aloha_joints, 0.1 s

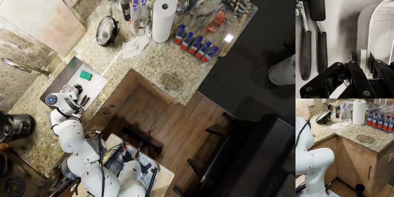R joints 62 62 14 -68 -8 145 68, 239 788 70, -4 29 -95, -10 95 30, 19. Camera 503 132 1082, 8 6 -99, 51 -86 -1
[1.087, 1.084, 0.239, -1.188, -0.133, 2.529, 1.183, 0.22]

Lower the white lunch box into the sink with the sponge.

[1.090, 1.157, 0.238, -1.115, -0.136, 2.539, 1.155, 0.00]
